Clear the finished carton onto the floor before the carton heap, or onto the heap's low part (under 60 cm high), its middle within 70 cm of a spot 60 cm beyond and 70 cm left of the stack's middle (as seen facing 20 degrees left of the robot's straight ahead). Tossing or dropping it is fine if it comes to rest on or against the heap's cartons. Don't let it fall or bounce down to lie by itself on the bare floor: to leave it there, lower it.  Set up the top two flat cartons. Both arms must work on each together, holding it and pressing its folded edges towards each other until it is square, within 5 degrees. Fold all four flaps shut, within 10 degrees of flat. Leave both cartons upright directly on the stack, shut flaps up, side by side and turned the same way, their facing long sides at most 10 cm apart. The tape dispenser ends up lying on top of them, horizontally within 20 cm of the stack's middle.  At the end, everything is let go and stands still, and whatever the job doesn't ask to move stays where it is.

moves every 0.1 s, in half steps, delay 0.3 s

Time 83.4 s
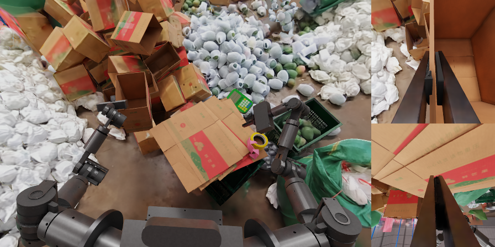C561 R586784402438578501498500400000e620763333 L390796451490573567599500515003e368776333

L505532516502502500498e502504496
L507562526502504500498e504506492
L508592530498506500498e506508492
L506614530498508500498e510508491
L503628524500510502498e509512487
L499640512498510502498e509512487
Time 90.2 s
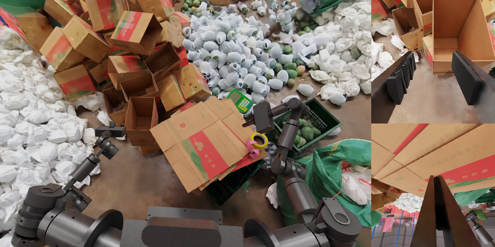C561 R586784402438578501498500400000e620763333 L389819418502573568600500498040e347791302

L500458464
L502492494
hold
hold
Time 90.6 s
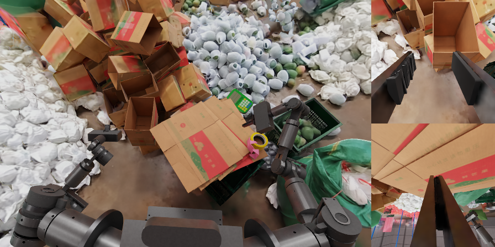C561 R586784402438578501498500400000e620763333 L388805405502573569600500498040e345791299

L504506498498502500500e502502498
L518524491494506496500e508504496
L535546482488510493500e513508489
L551566473481516489500e521512485
L566580462477520485500e529516478
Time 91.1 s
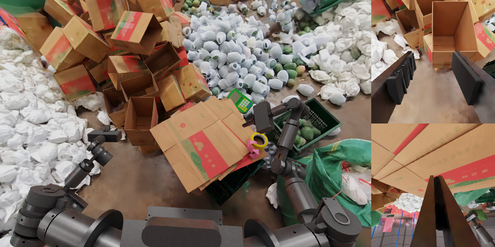C561 R586784402438578501498500400000e620763333 L390807404504574567600498496040e346792298

L581588447473524479500e533518472
L597592435473526473500e536520468
L608588424472526469500e542520462
L619580411472526463500e546520457
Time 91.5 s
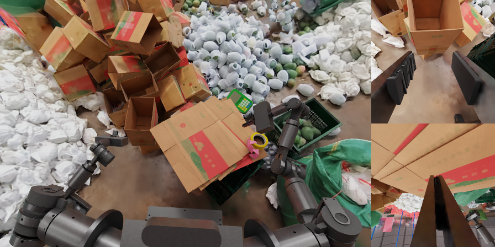C561 R586784402438578501498500400000e620763333 L405825396523583551597484481040e351795293

L629566405474524455500e548520453
L631552403475520451500e549518449
L629532405479516449500e551514447
L625514409481510447500e553512445
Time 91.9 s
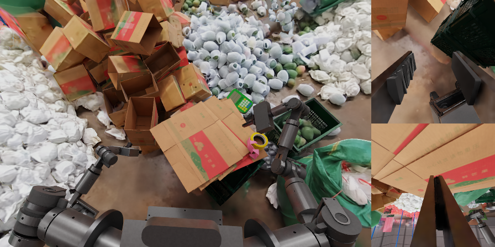C561 R586784402438578501498500400000e620763333 L435843374560577522579447469040e362799283

L618500417481502445500e553508445
L606488430483496447500e551506445
L591482443485490451500e549502447
L578478454485484453500e545500447
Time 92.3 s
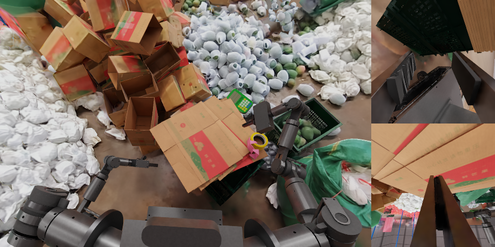C561 R586784402438578501498500400000e620763333 L460846357585551510552419473040e372802273

L562478467486482459500e543498452
L549482475486480465500e540496458
L537486484486478469500e534494460
L525492489489482477500e530494466
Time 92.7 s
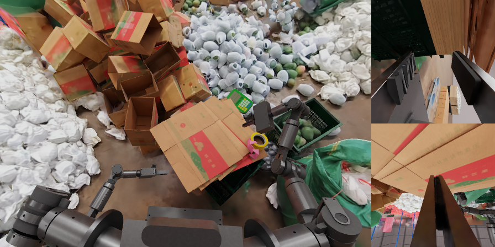C561 R586784402438578501498500400000e620763333 L479840347597516518518402489040e383802261

L518496491491484482500e525494475
L512498495493488488500e517496479
L506500498496494494500e509498489
L502498500e502500496
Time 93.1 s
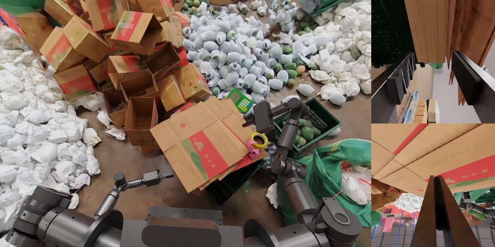C561 R586784402438578501498500400000e620763333 L484838345595502530502400498040e388801255

hold
hold
hold
hold
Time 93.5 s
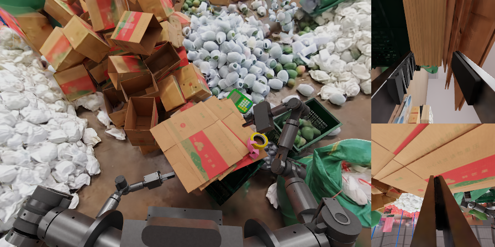C561 R586784402438578501498500400000e620763333 L484839344595500532500400500040e390800253

L510496505
L519490511
L521488513
L523488513
L523488515
L521488515e497502518
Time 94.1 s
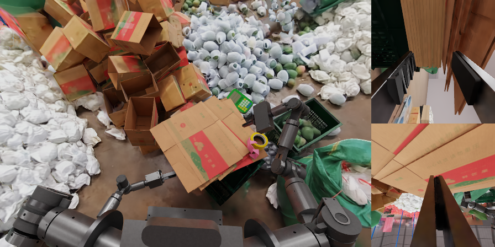C561 R586784402438578501498500400000e620763333 L487837346595500532500400500040e391800254

L521488513e493502518
L512496505
L502456506
L500414508
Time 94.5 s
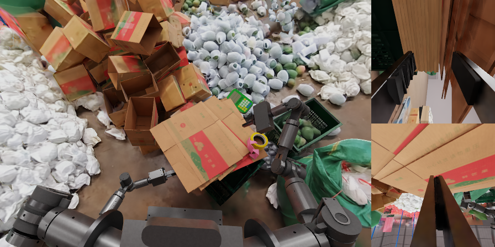C561 R586784402438578501498500400000e620763333 L492835349595500532500400500040e392800256

L495448512
L487488519
L485496523e477506523
L485498523e477504525
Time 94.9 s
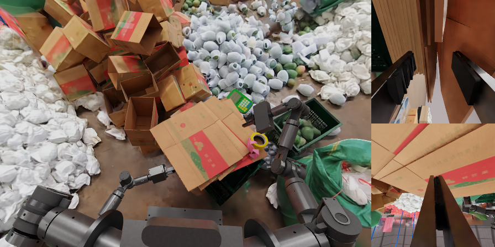C561 R586784402438578501498500400000e620763333 L492824351595500532500400500040e390800256

L485500523
L485498525
L487496523
L493498512
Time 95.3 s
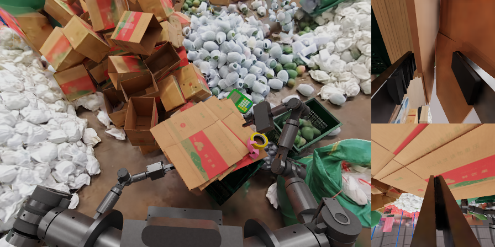C561 R586784402438578501498500400000e620763333 L489823356595500532500400500040e387801260

L493500510
L491500515
L491500517
L491500515
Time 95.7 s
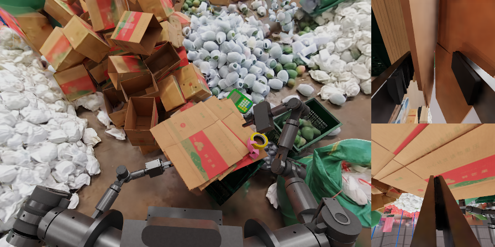C561 R586784402438578501498500400000e620763333 L487823359595500532500400500040e386802263

L491500513
L493500512
L495500512
L495498510
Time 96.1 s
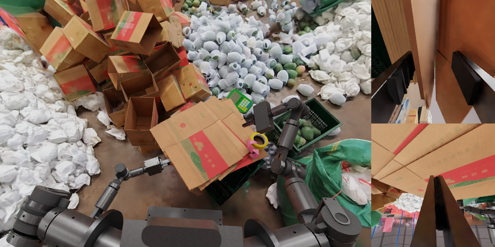C561 R586784402438578501498500400000e620763333 L485823363595500532500400500040e385802266

L494498508
L494500508
L494500508
L496500506
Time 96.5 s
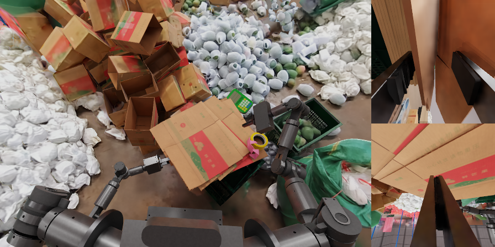C561 R586784402438578501498500400000e620763333 L484823365595500532500400500040e384802267

L496500504
L496500506
L498500506
L498498504
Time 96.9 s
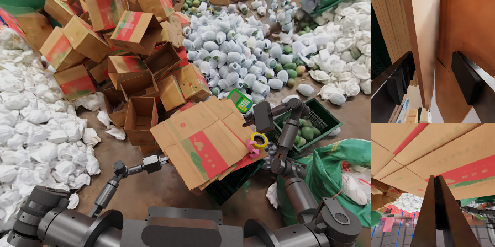C561 R586784402438578501498500400000e620763333 L483823366595500532500400500040e384802268

L496500504
L496500504
L498500504
L498500504
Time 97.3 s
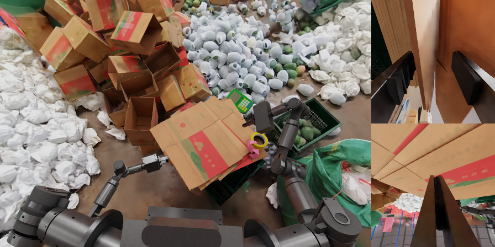C561 R586784402438578501498500400000e620763333 L482823367595500532500400500040e384802269

L496498504
L496500504
L498500506
L498500506
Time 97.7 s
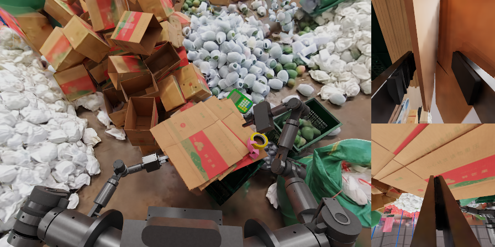C561 R586784402438578501498500400000e620763333 L482823368595500532500400500040e383802270

hold
hold
hold
hold
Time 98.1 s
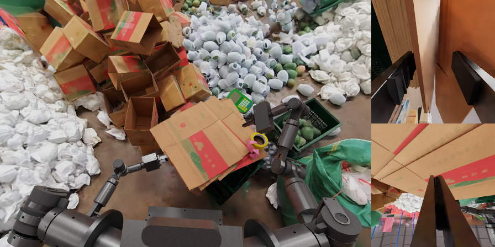C561 R586784402438578501498500400000e620763333 L481823368595500532500400500040e383802271

hold
L500500500500500500460
L500500500500500500460
L500500500500500500487
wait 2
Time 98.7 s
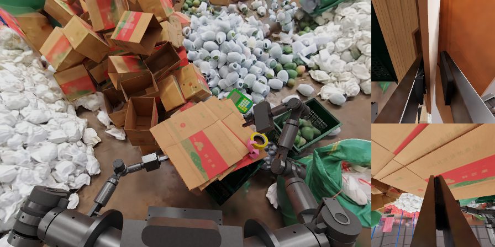C561 R586784402438578501498500400000e620763333 L481823369595500532500400500003e383802271

hold
hold
hold
hold
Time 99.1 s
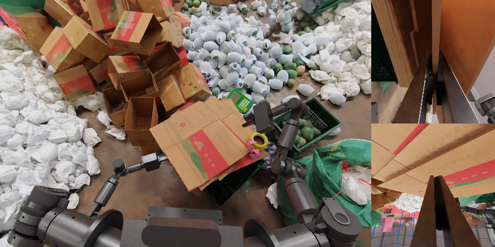C561 R586784402438578501498500400000e620763333 L481823369595500532500400500003e382802270

hold
L500454500498500502498
L500408500496500504498
L504400498498500506498
L506400500498500506498
L508400500498502506498
L508398500498500506498
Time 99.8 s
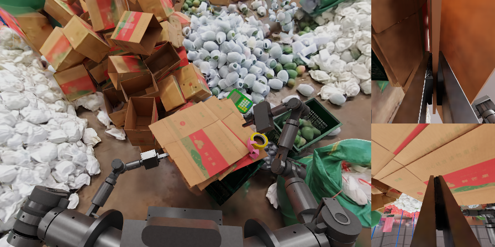C561 R586784402438578501498500400000e620763333 L482807369594503533503400502003e380802270

L508398502498500504498
L510398503498500504498
L510398505498500504498
L510398505498500504498
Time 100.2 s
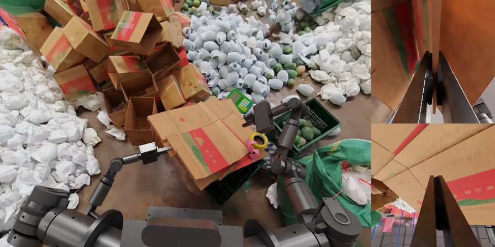C561 R586784402438578501498500400000e620763333 L483786369594509532507400505003e381801274

L510408505500502504498
L510416503500504502498
L506430504500504502498
L506440506500504502498
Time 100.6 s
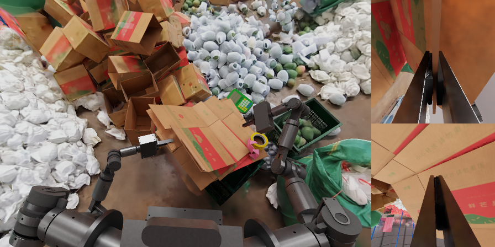C561 R586784402438578501498500400000e620763333 L485765370594513531511401507003e388800284

L504444506498506502498e527480553
L504446504500506502498
L504446504502512502498
L504448504500520502498
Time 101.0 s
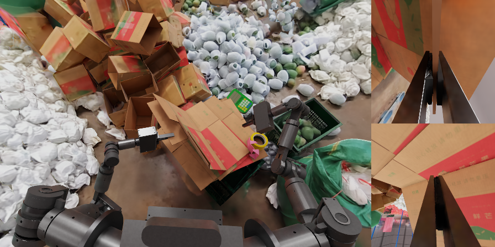C561 R586784402438578501498500400000e620763333 L486750371595516527514401508003e393795300

L501450510500524500498
L499452510502530500498
L499452510502534500498
L499450510502534498498
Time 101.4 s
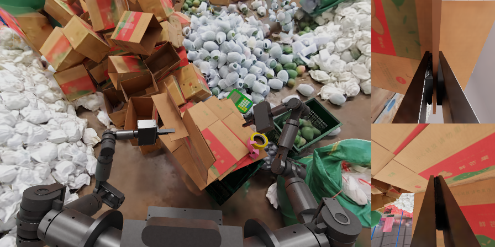C561 R586784402438578501498500400000e620763333 L487740371598517513516402507003e394788314

L498470508502516500498
L498492504
hold
hold
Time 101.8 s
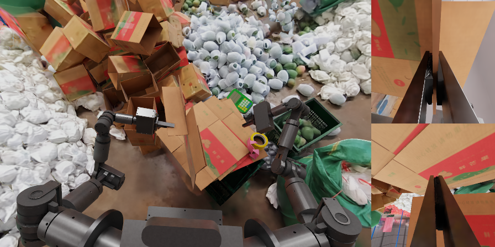C561 R586784402438578501498500400000e620763333 L487732373598517492517401503003e393780328

hold
R496506504504500500500e498504496
R491522519514496497500e498512492
R486542535526490493500e497518486
R482558545535484488500e495526478
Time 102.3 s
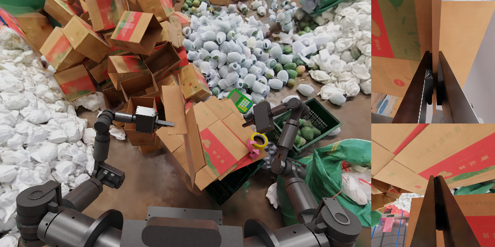C561 R586784402438578503498502400000e619764332 L487732373598517493517401503003e393779329

R479568551541480484500e492532472
R475574555545478482500e492536468
R473574554549476479500e492538464
R475570547549474477500e494538462
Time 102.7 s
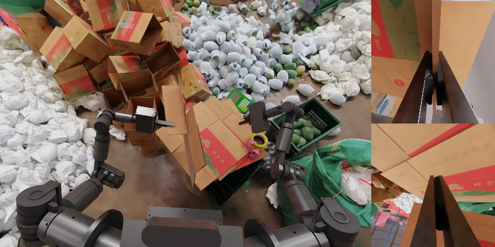C561 R582798415445581521513533406000e618770326 L487732373598517493517401503003e393779329

R476564541545474476500e496534464
R478554533541476478500e496530466
R479542523533480480500e496526470
R485532515523486485500e497518478
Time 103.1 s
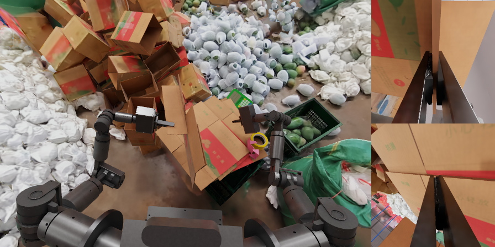C561 R577811425453579539535558426000e617777320 L487732373598517493517401502003e393779329

R490518507514492491500e497512486
R496506500504496498500e500504494
hold
hold
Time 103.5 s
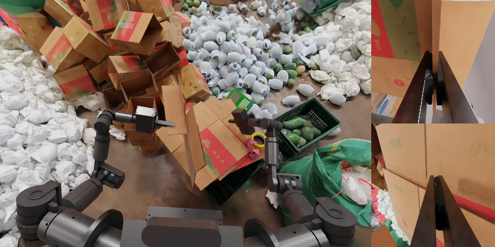C561 R574817429456575549550566443000e617781315 L487732373598517493517401502003e393779329

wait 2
R498510498
R496518496
R496520496
R494520496
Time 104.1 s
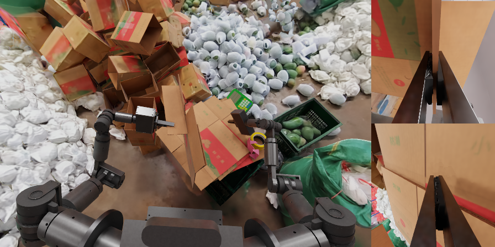C561 R574819429456575549550566444000e616782314 L487732373598517493517401502003e393779329

R487512491
R481504485
R485502487
R483502487
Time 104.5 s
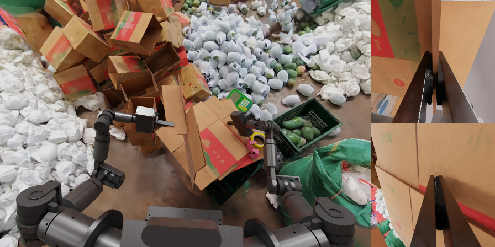C561 R572822428456575549550566444000e616783313 L487732373598517493517401502003e393779329

R479500485
R485500489
R483502487
R479500483
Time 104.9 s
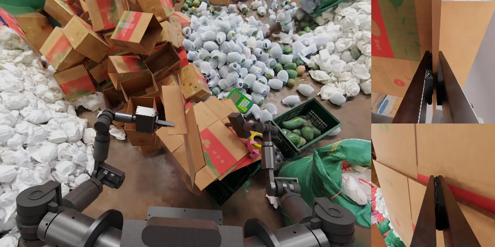C561 R568822425456575549550566444000e614784310 L487732373598517493517401502003e393779329

R485500487
R485502489
R479502485
R483500487
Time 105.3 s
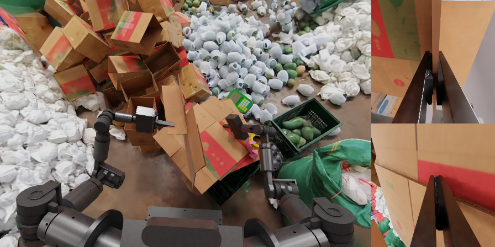C561 R565822423456575549550566444000e612786308 L487732373598517493517401502003e393779329

R483500487
R479502485
R485502487
R485500487
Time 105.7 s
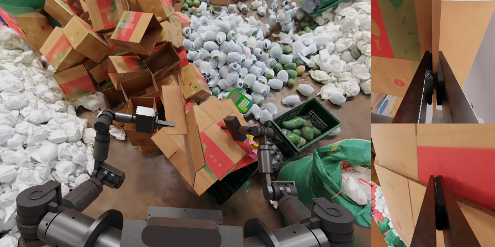C561 R561822420456575549550566444000e610787306 L487732373598517493517401502003e393779329

R481500485
R483502489
R492502494
hold
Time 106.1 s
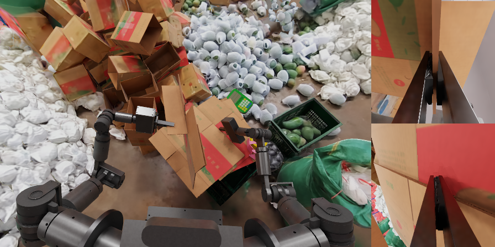C561 R558822417456575549550566444000e609788304 L487732373598517493517401502003e393779329

R515460511
R531420524
R521448519
R504488506
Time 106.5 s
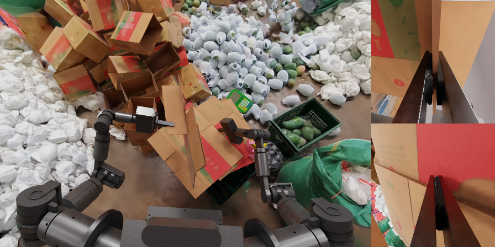C561 R558816417456576548550565444000e609787305 L487732373598517493517401502003e393779329

hold
hold
R492490504502498500500e494498502
R467458516510488501500e483486515
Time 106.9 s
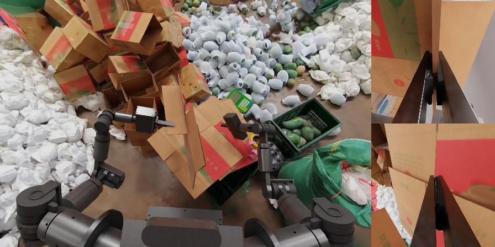C561 R560812419456575549550566444000e608784310 L487732373598517493517401502003e393779329

R433418528520476501500e468472532
R408380535528468502500e454456545
R388348536534460504500e445442553
R377324531540456502500e441430557
R375306521546456501500e439422553
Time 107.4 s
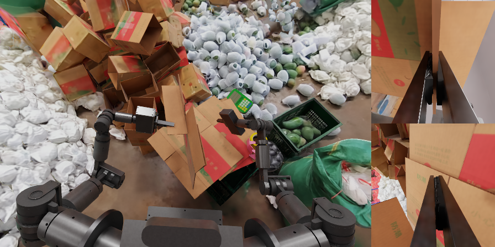C561 R547795424447568551558573463000e602778315 L487732373598517493517401502003e393779329

R380302509550456501500e440418547
R390306494550458499500e444418541
R403322483546464499500e450422535
R421348478540470500500e459434524
